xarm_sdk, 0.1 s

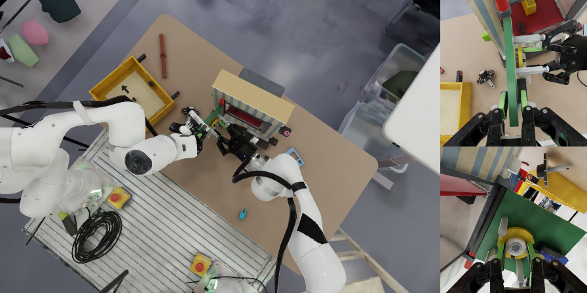R 530 29 190, 10 100 2, -86 9 -50, 33. L 457 74 246, 51 -6 -86, -11 -99 0, 20. Camera 361 -111 1267, 11 8 -99, 59 -81 0
right.set_servo_cartesian([530.2, 28.8, 190.4, -88.2, 59.7, -4.1])
right.set_gripper_position(344)
left.set_servo_cartesian([457.1, 74.4, 246.0, -179.8, -30.5, -6.6])
left.set_gripper_position(210)

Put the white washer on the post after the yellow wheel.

right.set_servo_cartesian([531.4, 28.6, 190.3, -88.5, 59.7, -4.4])
right.set_gripper_position(0)
left.set_servo_cartesian([450.4, 73.1, 258.3, -180.3, -30.9, -6.9])
left.set_gripper_position(282)
